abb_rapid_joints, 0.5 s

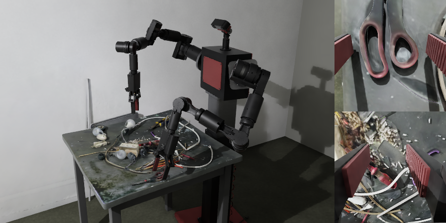R joints 19 89 -7 -26 115 91 87, 499 -10 206, 0 0 -100, -59 -80 0, 44. L joints 62 70 -75 -103 -26 102 -59, 503 429 21, 30 6 -95, 21 -98 0, 83. Camera 939 1739 850, -32 -88 -34, -94 34 0
T_ROB_R: MoveAbsJ [19.0,89.2,-7.3,-25.8,115.3,91.2,87.1], vmax, fine, tool0;
T_ROB_R: g_MoveTo 44.2;
T_ROB_L: MoveAbsJ [62.3,69.9,-74.6,-102.9,-25.6,101.6,-58.8], vmax, fine, tool0;
T_ROB_L: g_MoveTo 82.7;

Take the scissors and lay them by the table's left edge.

T_ROB_R: g_MoveTo 45.8;
T_ROB_L: MoveAbsJ [59.2,69.0,-75.7,-105.3,-27.8,106.6,-59.6], vmax, fine, tool0;
T_ROB_L: g_MoveTo 84.2;
